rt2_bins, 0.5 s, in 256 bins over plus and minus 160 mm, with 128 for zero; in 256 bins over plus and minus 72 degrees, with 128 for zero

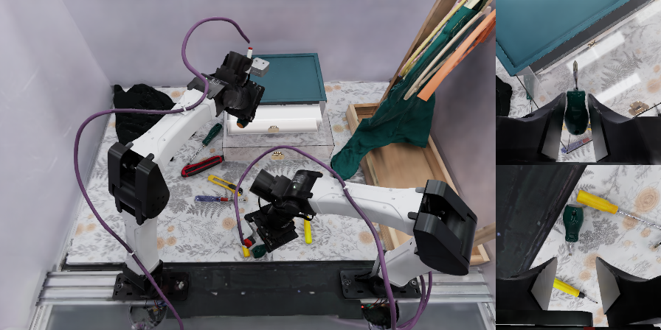R 119 -23 79, -23 37 -90, 84 54 1, 57. L 443 36 206, 58 -34 -74, -51 -86 0, 29. Camera -129 20 853, 52 2 -85, 0 -100 -3

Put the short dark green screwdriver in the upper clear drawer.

0 116 130 95 124 130 128 97 124 126 75 133 137 128 255
